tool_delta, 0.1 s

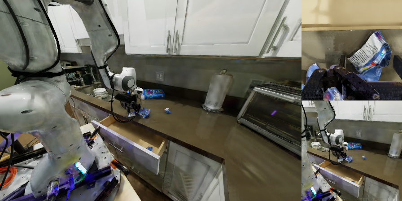R -139 427 626, -1 100 -1, -85 0 53, 78. Camera 448, 1 45 89, 100 -1 0

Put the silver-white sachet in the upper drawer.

R499500507500500500499
